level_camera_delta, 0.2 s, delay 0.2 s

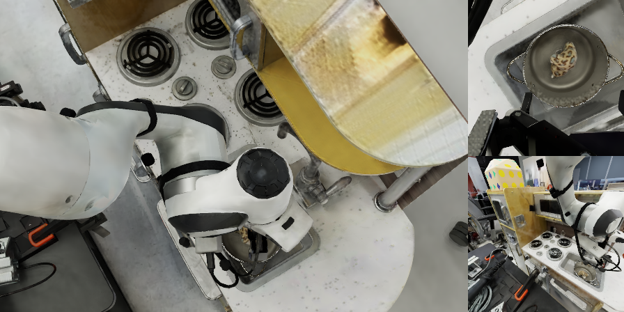R 37 1108 208, -1 100 0, -5 0 100, 84. Camera 1194, 0 96 29, 100 0 0

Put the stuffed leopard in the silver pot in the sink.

R498496500500500500501
